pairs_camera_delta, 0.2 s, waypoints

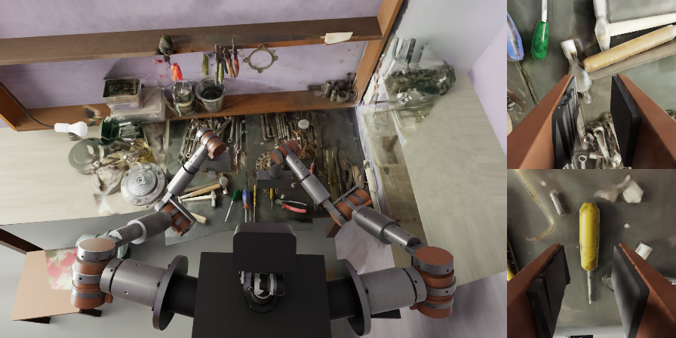R 87 97 1394, 0 50 86, 100 1 -1, 28. L -170 24 1321, 1 51 86, -100 -3 3, 21. Camera 1300, 0 -51 -86

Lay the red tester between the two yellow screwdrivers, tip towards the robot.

R: position x=+30 y=-48 z=+17 rotation rx=+0.1 ry=+0.2 rz=+0.1 grip=-1 | L: position x=+1 y=+0 z=+0 rotation rx=+0.0 ry=+0.0 rz=-0.1 grip=-1
